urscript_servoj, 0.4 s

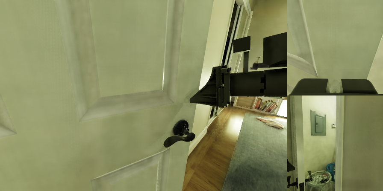R joints 16 94 61 21 14 4, 490 103 193, 98 3 -20, 3 -100 -1, 0. Camera 396 446 315, 62 -72 -31, -75 -66 0
servoj([0.2849, 1.6338, 1.0567, 0.3682, 0.2503, 0.0637])
rq_move(255)

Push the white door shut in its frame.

servoj([0.2419, 1.7619, 1.0629, 0.5054, 0.2046, 0.0412])
